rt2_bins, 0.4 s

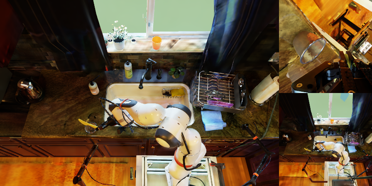R 221 574 139, -28 81 -52, -68 22 70, 8. Camera -236 257 1456, 50 2 -87, 4 -100 -1

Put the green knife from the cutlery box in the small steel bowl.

0 131 132 99 128 128 128 255
